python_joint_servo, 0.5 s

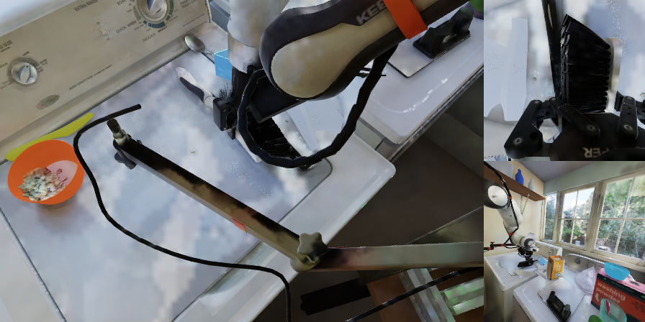R joints 33 26 15 -118 -2 143 33, 456 -381 22, 7 8 -99, 96 26 9, 72. Camera 566 -62 533, -13 -44 -89, -96 28 0
arm.servo_j([0.581, 0.449, 0.264, -2.058, -0.033, 2.502, 0.576])
arm.gripper.move(0.072)

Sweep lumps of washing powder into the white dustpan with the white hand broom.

arm.servo_j([0.547, 0.422, 0.295, -2.094, -0.039, 2.522, 0.569])
arm.gripper.move(0.032)
